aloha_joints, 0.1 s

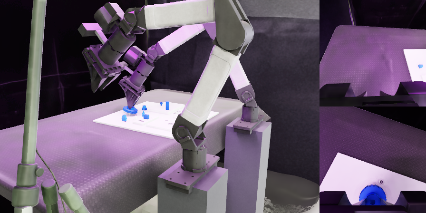R joints 20 117 84 -22 0 0, 454 -85 49, 54 19 -82, 33 -94 0, 30. L joints 5 65 60 -36 4 3, 311 266 199, 75 -1 -67, 0 -100 1, 28. Camera -328 951 382, 51 -82 -25, -85 -53 0
[0.080, 1.142, 1.039, -0.628, 0.069, 0.046, 0.38, 0.355, 2.040, 1.473, -0.385, 0.008, 0.006, 0.41]

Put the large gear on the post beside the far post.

[0.080, 1.142, 1.039, -0.628, 0.069, 0.046, 0.37, 0.351, 2.064, 1.489, -0.379, -0.001, 0.007, 0.27]
